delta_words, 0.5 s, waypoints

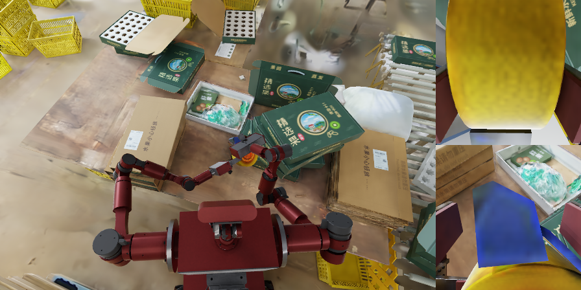R 94 1031 626, -42 64 64, 84 0 55, 74. L 98 1097 554, 85 1 52, -27 86 42, 52. Camera 1389, 0 86 50, 100 0 0

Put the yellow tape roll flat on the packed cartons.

R right 18 up 26 near 26 tipaway 0 close 1 L right 0 tipaway 0 close 41
